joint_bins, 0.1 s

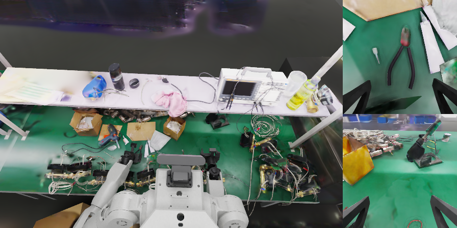R joints 30 -4 -2 126 -4 -27 1, 455 -235 200, 93 4 -36, 4 -100 0, 89. L joints -20 39 -8 -112 46 50 -14, 441 314 65, 53 -12 -84, -17 -98 3, 89. Camera -96 46 1502, 55 0 -84, 4 -100 3

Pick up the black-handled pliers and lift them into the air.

128 128 128 128 128 128 128 253 128 130 127 128 130 126 125 252
